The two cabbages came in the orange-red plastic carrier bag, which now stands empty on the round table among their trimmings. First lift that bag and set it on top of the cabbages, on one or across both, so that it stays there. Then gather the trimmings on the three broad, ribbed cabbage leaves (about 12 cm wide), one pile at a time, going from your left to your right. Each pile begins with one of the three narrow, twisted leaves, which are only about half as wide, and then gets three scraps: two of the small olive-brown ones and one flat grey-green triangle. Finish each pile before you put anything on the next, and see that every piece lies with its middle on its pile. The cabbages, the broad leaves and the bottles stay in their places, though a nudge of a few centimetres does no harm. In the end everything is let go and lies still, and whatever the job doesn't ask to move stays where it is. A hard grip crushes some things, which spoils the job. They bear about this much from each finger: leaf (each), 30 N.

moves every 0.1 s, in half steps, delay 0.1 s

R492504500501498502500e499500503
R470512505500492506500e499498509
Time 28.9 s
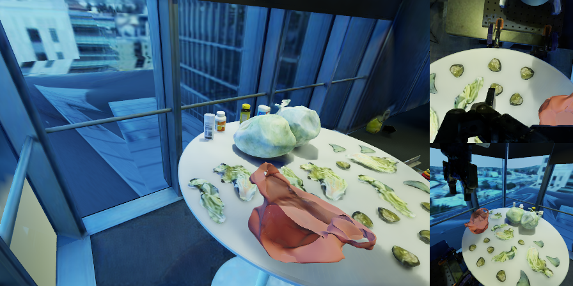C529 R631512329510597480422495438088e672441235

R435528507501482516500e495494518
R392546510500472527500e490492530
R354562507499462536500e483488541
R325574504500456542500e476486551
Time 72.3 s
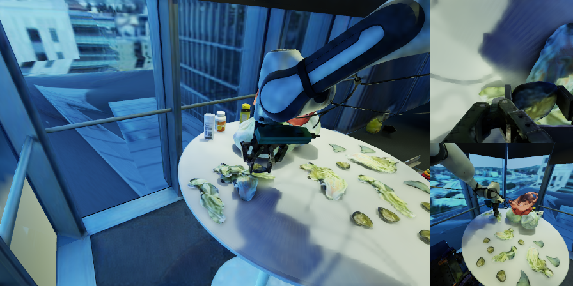C529 R538598383499600500400500491054e606477301

R463500528499508498500
R467500521499508498500
R472500517499508498500
R475500514499508498500
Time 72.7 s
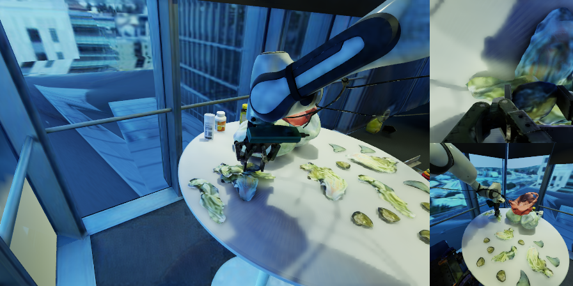C529 R535600386500600500400500491054e604483303

R477498513499508498500
R480498510499508498500
R483498507499508498500
R487494504500508500500
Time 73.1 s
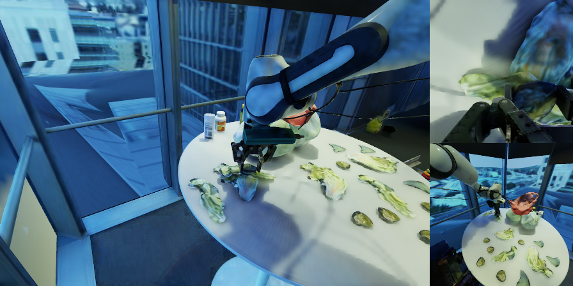C529 R533602388500600500400500491054e603486304

R488490502498508501500
R490488501498508501500
R490486501500508500500
R490486501499506498500
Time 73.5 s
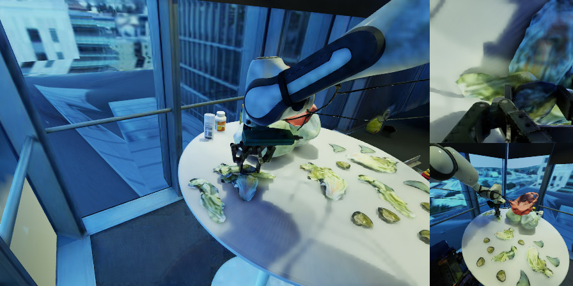C529 R533603388500600500400500491054e602487305

R489486499499506498500
R489488499
R494492500
R496496499
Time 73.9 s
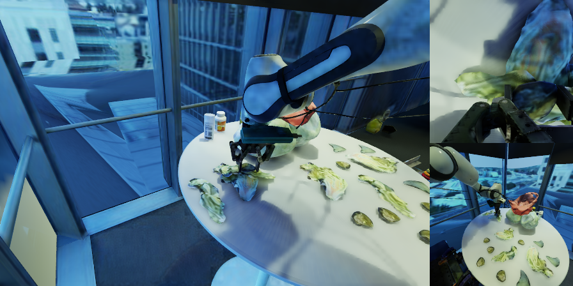C529 R532601388500600500400500493054e602487305

hold
hold
hold
hold
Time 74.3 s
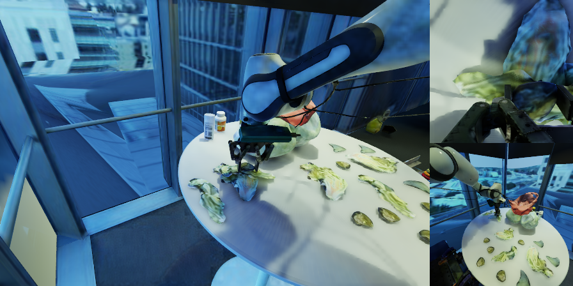C529 R531601388500600499400500494054e602487305

hold
hold
hold
hold
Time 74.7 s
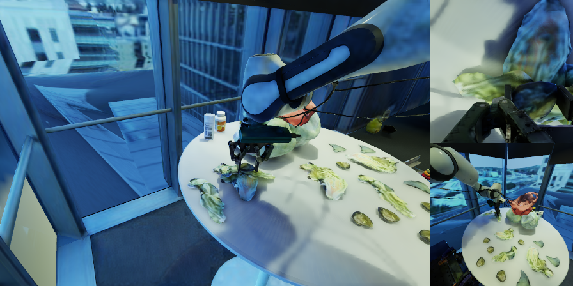C529 R531601388501600500400501494054e602487305

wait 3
R500502500
R501506502
R501508502
R501510502
R501510502501500502513
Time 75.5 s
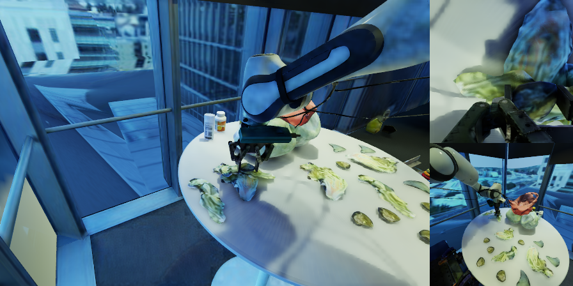C529 R531602388501600500400501493054e602487305

R499506503501500502513
R499504503501500502510
R499502503
R499492503
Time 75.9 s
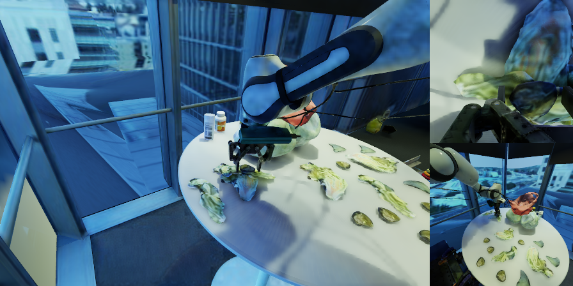C529 R531602388501600500400501493067e602487305

R499484503
R508464498501500502509
R519446492501500502509
R547442475500498500507
R575448458498496501500
R592458446497494499500
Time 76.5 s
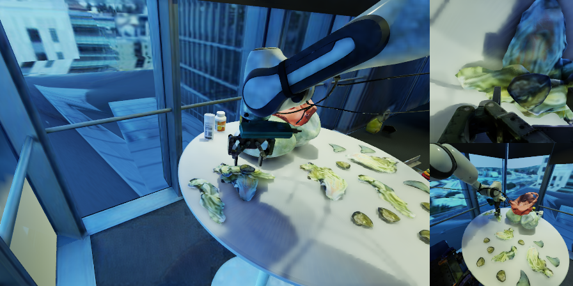C529 R533596388500600500400500494076e604483303

R603470439498488501500
R609480433500484500500
R612486430501480502500
R592488440501484502500
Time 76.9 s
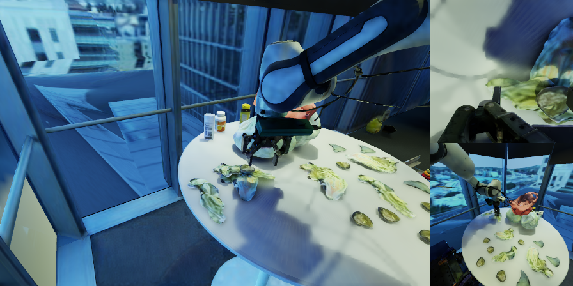C529 R545594382502600500401502490076e608473300

R592488440499482503500
R594486439499482504500
R604488437501480504500
R588486446501484504500
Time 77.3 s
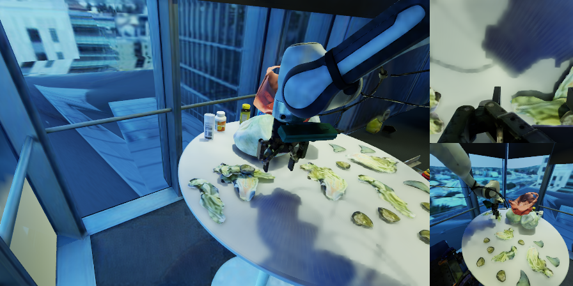C529 R555594376502600499401502484076e613465296

R591486443501482504500
R593484442501482504500
R602486437501480504500
R586486446501484504500
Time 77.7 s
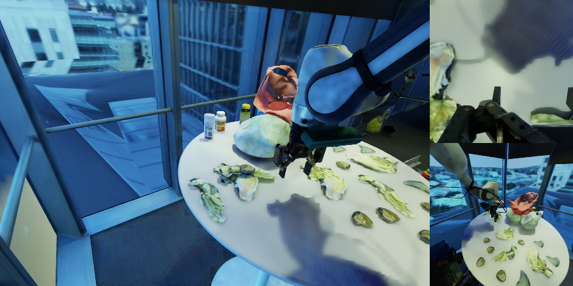C529 R566594370502600499403502478076e619458293

R590486445501484504500
R591486443501482504500
R600486438501480504500
R584486447503482503500
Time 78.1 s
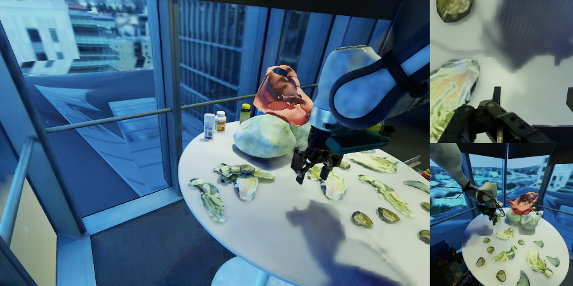C529 R576594364502600498404502472076e624453289

R588486446504482505500
R589488443504482505500
R600490438502480506500
R584490447501484504500
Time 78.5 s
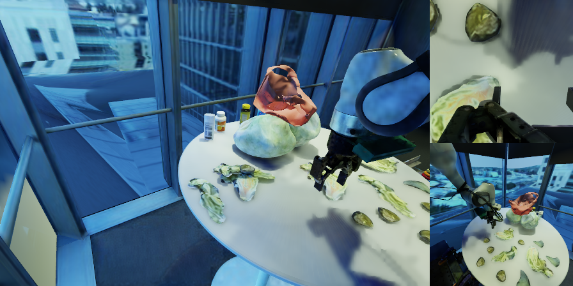C529 R586594359502600499406502466076e629449286

R584500447501482504500
R582508447504480505500
R578516449504480505500
R570526455504480505500
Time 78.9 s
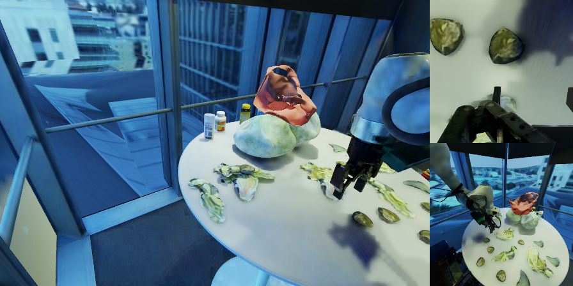C529 R596596353502600499409501459076e633447284

R557530461503480503500
R543530470501482504500
R532526475501484504500
R522526483502488506500
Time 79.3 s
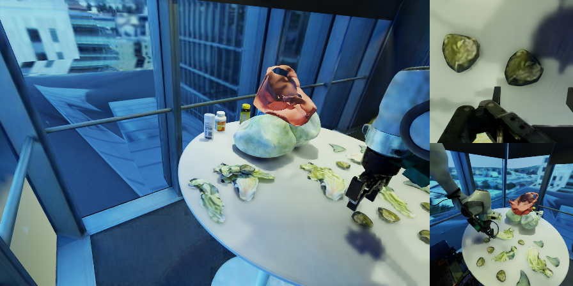C529 R603601350503600499412502453076e634447285

R514526485502490506500
R512526486502490506500
R511526488501492504500
R511524488501492504500
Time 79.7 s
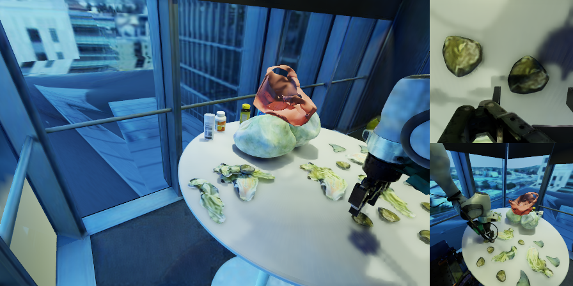C529 R603604349502600499414502449076e633448287

R509522489501494504500
R510520491502496506500
R508514493502498506500
R508508493502498506500
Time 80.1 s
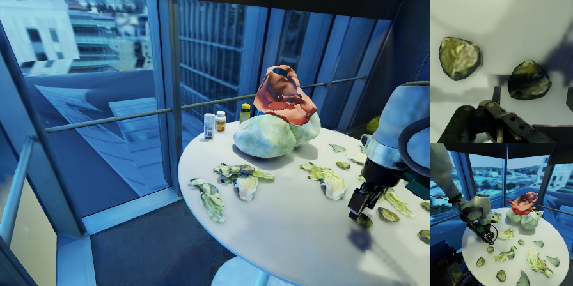C529 R604607349502600499414502448076e632449288

R508504493
R508500493
R508500493
R508500493
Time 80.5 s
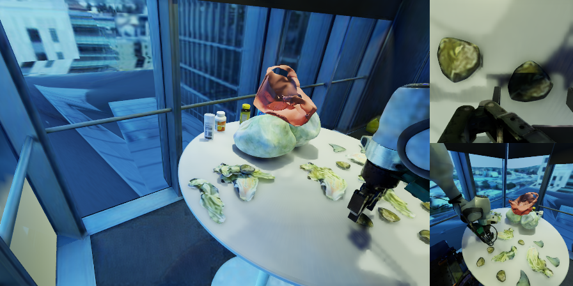C529 R604607349502600499414501448076e632449289

R508500493
R508500491
R504498492
R501496496
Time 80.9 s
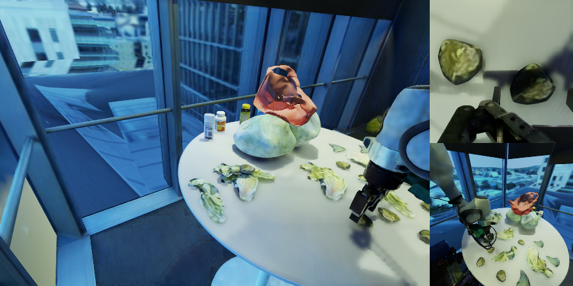C529 R605608348500600500415500448076e632449289

R499494498
R497492499
R500492500
R499494498
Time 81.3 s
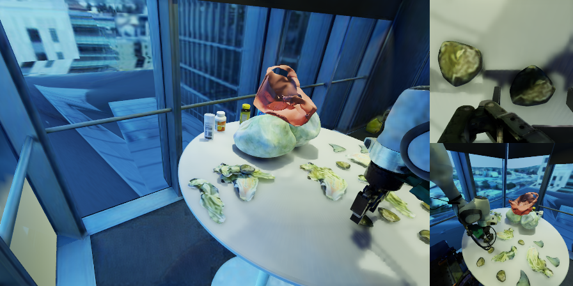C529 R605608348500600500415500447076e632449289

hold
hold
hold
hold
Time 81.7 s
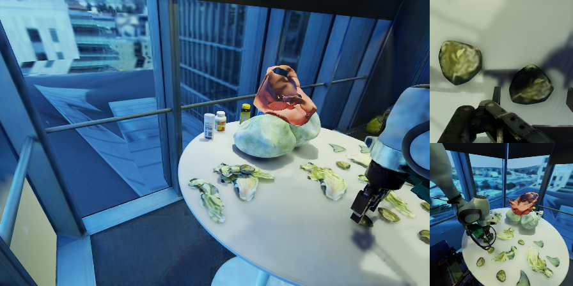C529 R605607348500600500415500448076e633449289

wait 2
R500508500
R501516502
R501524502
R499530503
R499532504
R498530507
R497524511
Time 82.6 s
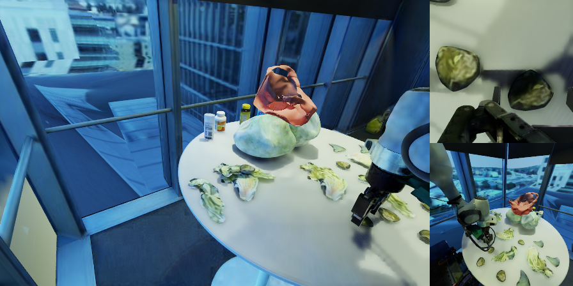C529 R605609346500600499415500448076e632449289

R498520513
R496516514
R496516514
R496514514502498499477
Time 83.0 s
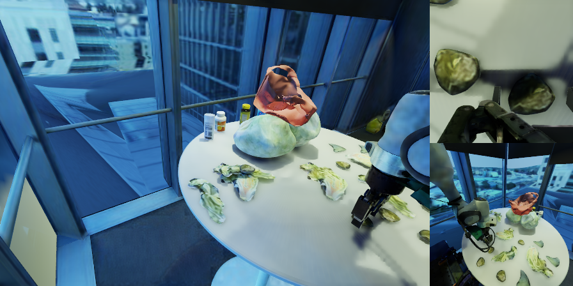C529 R605610346500600499415500448076e631450290

R496512514502498499477
R495510512500500500481
R496504508500500500491
R497492505
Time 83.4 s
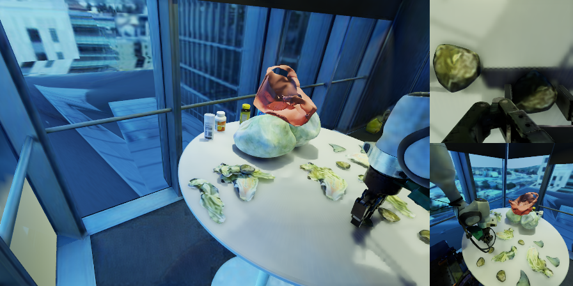C529 R605611348500600500415500447054e631451291

R498482501
R494454502500496500500
R490426503499492498500
R462398514497486499500
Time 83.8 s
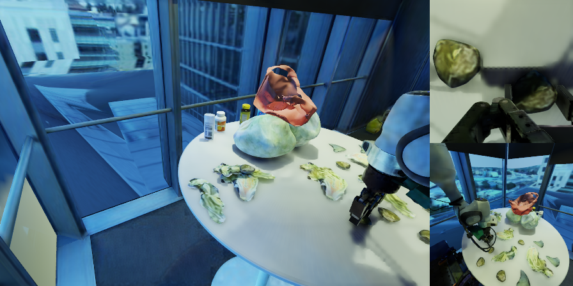C529 R604609349499600501415500447054e632450290

R438378523497482499500
R420398531499482498500
R416428534499482496500
R418460534498484494500
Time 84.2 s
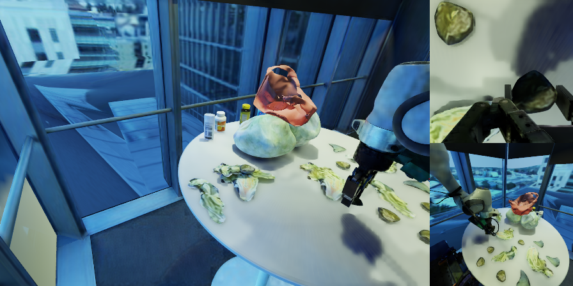C529 R592595354497600501421498439054e634447285

R446484523498490492500
R443496526498490492500
R439504532498488492500
R426504538498486492500
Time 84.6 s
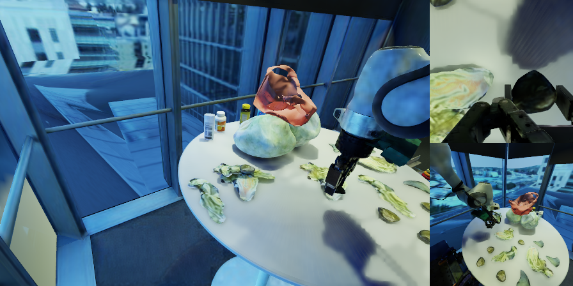C529 R582592358497600500424498435054e631448286

R440504531500488492500
R435504535500488492500
R432502536500486492500
R423500541500484492500
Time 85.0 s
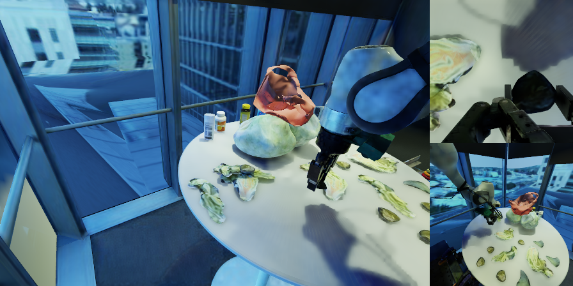C529 R572593362497600500428498431054e626452289

R439500533500488492500
R438500536500488492500
R435502539500486492500
R424500544500484492500
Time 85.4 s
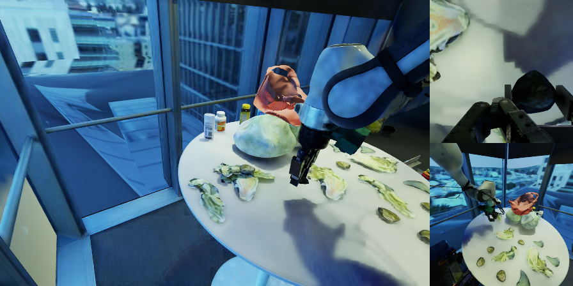C529 R561593367497600500432498427054e622457293

R440500535500486492500
R435502539500486492500
R431502540500486492500
R422502545501484491500
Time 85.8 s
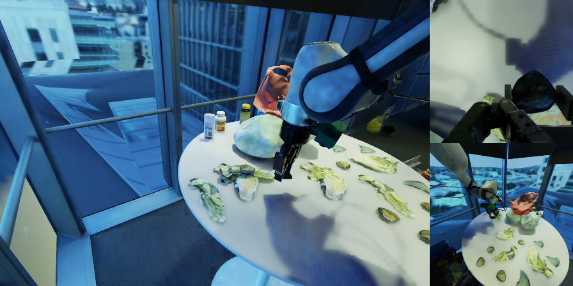C529 R551593372496600499437497423054e617462297

R438500538501488491500
R435502541501486491500
R429502543501486491500
R419500548501484491500
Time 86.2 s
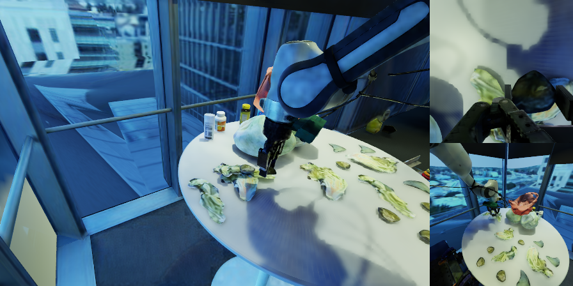C529 R541593376496600499442497419054e613469300

R437500540503488491500
R434504543503486491500
R430508545503484491500
R430506545503484491500
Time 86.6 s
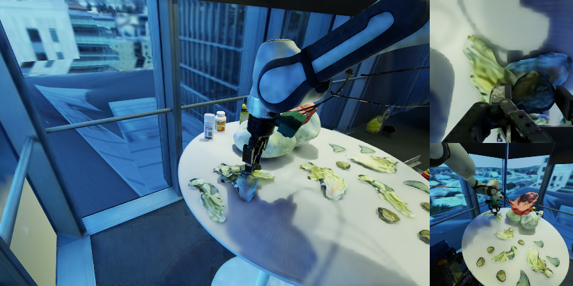C529 R531593381496600498447496415054e608477304

R434514543503482491500
R441518539505484490500
R450520534506484492500
R461518529506488492500
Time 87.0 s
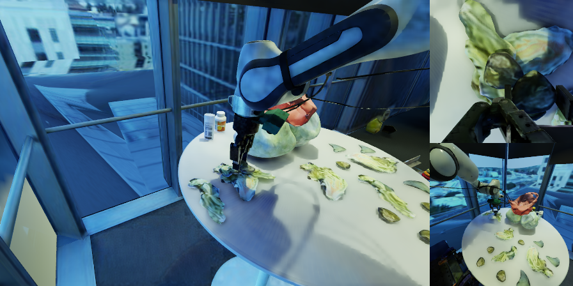C529 R522595385497600498453496412054e604487307

R472516523506490492500
R479514519505490490500
R484514515505492490500
R487512512506492492500
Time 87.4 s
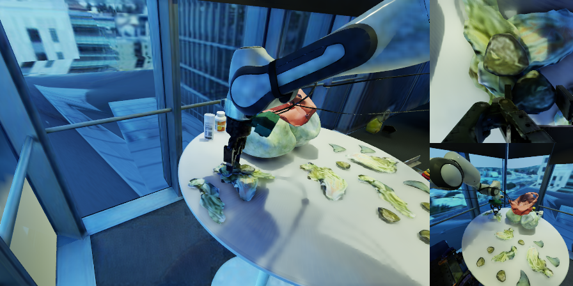C529 R519598387497600497456496410054e602495309

R488512510506492492500
R492510509506494492500
R495510506505496490500
R497504505505496490500
